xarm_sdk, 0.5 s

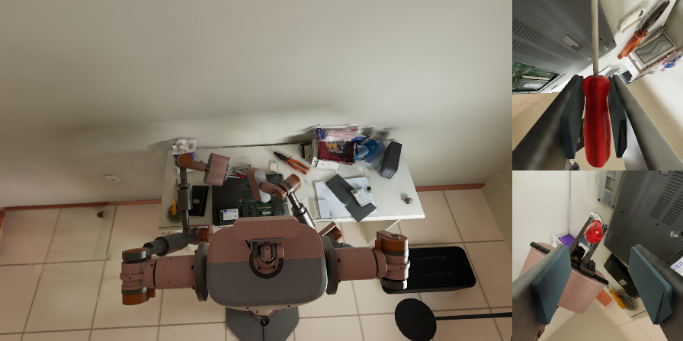R 444 55 214, 56 44 -70, -69 -22 -69, 43. L 514 100 139, 2 -85 -53, 82 -29 50, 17. Camera -156 27 1384, 48 -1 -87, -4 -100 -1
right.set_servo_cartesian([443.7, 55.1, 214.2, -135.3, 10.4, -62.3])
right.set_gripper_position(473)
left.set_servo_cartesian([514.0, 100.0, 138.7, 136.8, 43.4, 37.7])
left.set_gripper_position(182)

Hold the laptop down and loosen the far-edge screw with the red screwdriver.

right.set_servo_cartesian([461.5, 64.2, 198.3, -135.0, 11.9, -65.2])
right.set_gripper_position(474)
left.set_servo_cartesian([513.9, 100.0, 138.6, 136.9, 43.5, 37.8])
left.set_gripper_position(0)
